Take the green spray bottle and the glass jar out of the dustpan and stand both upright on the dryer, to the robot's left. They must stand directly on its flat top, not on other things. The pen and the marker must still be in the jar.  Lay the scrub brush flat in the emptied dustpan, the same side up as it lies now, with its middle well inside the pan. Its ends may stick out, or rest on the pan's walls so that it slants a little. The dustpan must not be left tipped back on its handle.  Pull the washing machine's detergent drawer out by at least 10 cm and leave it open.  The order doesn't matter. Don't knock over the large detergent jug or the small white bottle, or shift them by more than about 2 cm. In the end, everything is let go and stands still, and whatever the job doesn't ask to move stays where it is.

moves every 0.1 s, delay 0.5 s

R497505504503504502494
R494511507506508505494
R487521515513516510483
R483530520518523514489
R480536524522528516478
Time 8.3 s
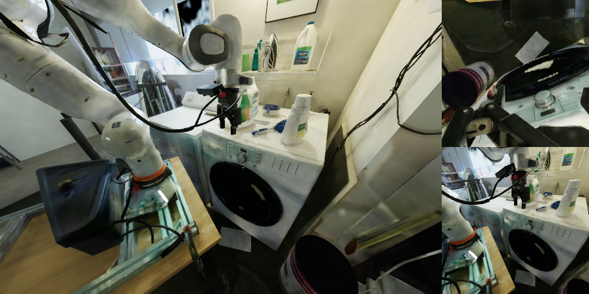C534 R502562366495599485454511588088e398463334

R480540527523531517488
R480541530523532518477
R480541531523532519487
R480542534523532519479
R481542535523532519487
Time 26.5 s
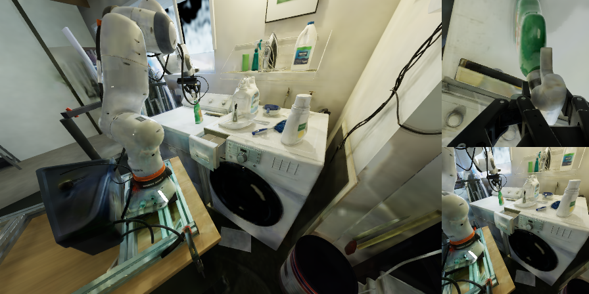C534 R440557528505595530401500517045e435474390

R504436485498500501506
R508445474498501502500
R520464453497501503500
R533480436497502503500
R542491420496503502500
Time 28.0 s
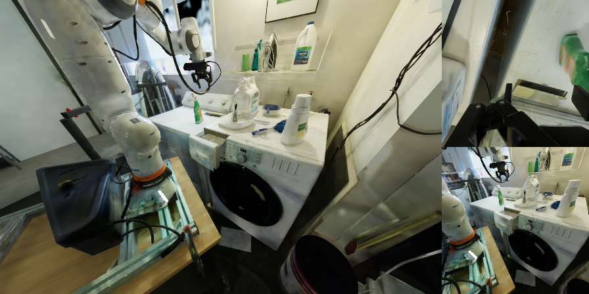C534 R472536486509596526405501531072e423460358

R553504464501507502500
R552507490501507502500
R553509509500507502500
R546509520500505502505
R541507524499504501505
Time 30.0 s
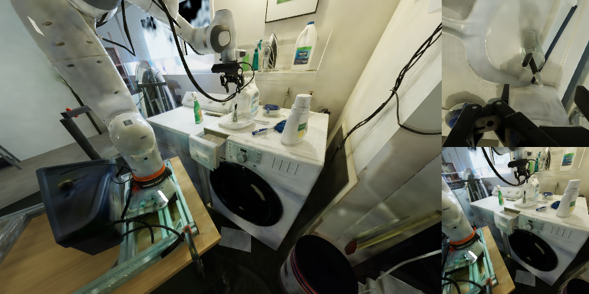C534 R516541458514597522414500552077e427460355

R506519510
R509538515501499500494
R513553519501499500494
R511559516502499499493
R508561510
R504549505
R501537502
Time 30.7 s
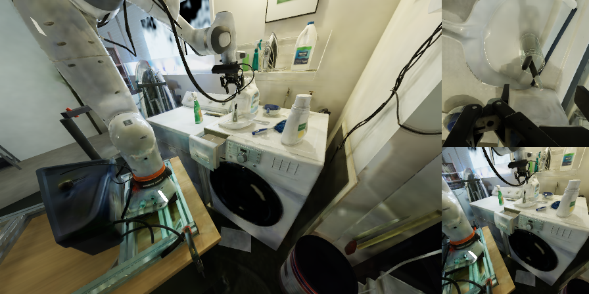C534 R516544458512597521414500551076e429460357

R500526501
R500521500502500498500
R500514500502500498500
R500508499502500498500
R500504500502500497500
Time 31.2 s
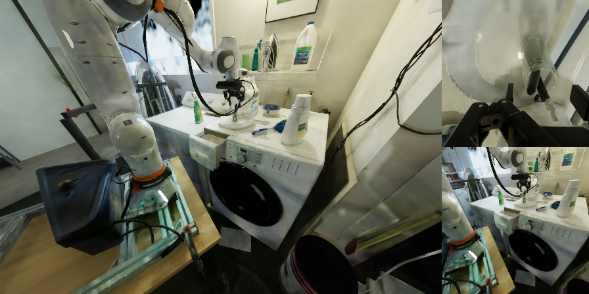C534 R519563462511597520414499551069e436462363

R500502499502500497500
R500502499502500497500
R499502499
R498503498501500498460
R498502498501500499460
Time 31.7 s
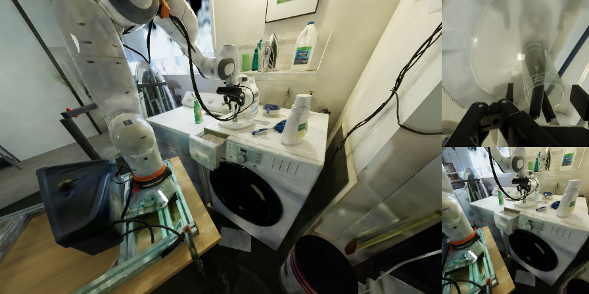C534 R519569462511597520414499551069e439463365

R498500498500500499460
R498498499500500500460
R498497499500500500460
R498497499500500500460
R498497499500500500460
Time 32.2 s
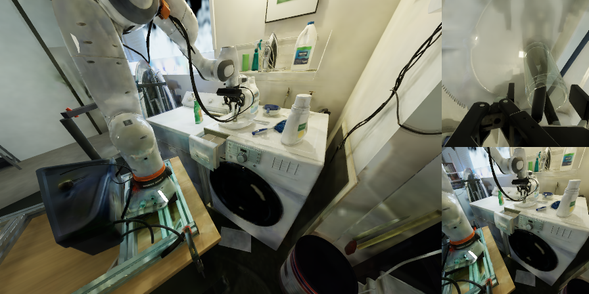C534 R520571462513597522414500551057e439463365

R498497499500500500460
R498497499
R499497500
R500497500
R500498500
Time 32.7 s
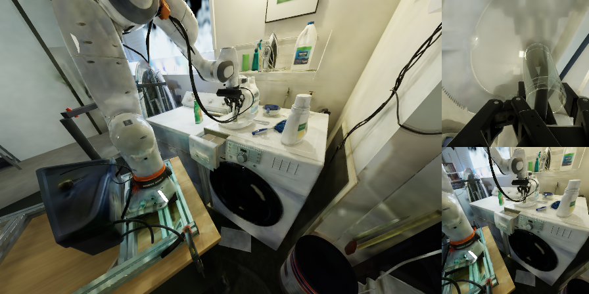C534 R519571462513597522414500551045e439463365

hold
hold
hold
hold
R500487499
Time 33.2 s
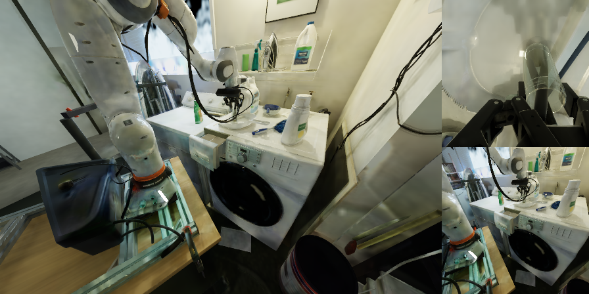C534 R519570462513597522414500550045e438463364

R500474500
R499451500
R499431500
R487430496500498501490
R476437490501496501490
R454458482501493501490
R436476476501489502490
R418493483500487502490
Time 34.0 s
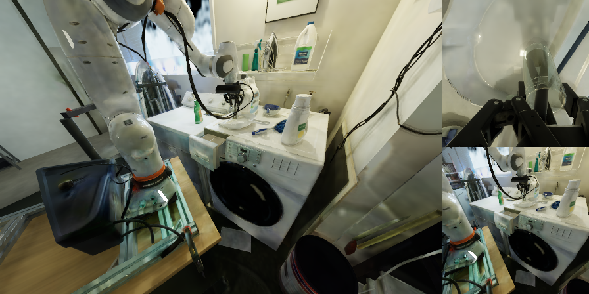C534 R519563462514597522414501551045e435462362

R407502492500487502490
R404508511501488501490
R405512525501489501490
R412515539501492500490
R419517549502494500490
